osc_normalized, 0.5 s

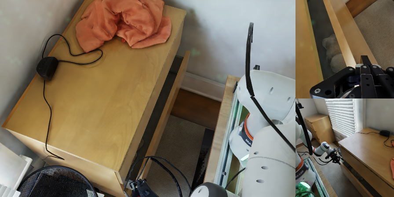R 327 194 -276, 11 -75 -65, -77 35 -53, 0. Camera 226 430 1001, 15 -44 -89, -94 -33 0

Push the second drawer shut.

[0.149, 0.006, -0.045, -0.189, -0.348, -0.027, 0.99]
